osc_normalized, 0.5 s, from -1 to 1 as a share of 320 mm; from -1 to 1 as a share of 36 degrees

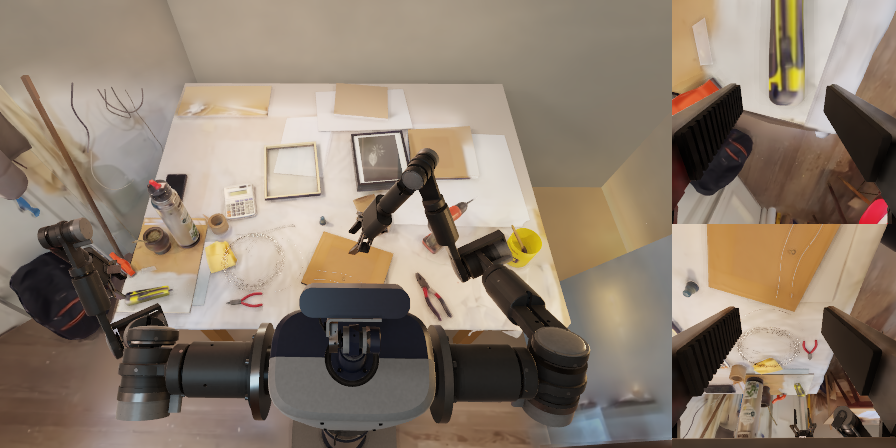R 413 -14 242, 0 40 -92, -100 0 -1, 61. L 320 706 105, 3 -7 -100, -97 -25 -1, 60. Camera -165 15 1293, 52 2 -85, 1 -100 -1

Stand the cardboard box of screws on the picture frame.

[0.170, -0.018, -0.129, -0.163, -0.062, 0.195, -0.66, 0.000, 0.000, 0.000, 0.000, 0.000, 0.000, -0.65]
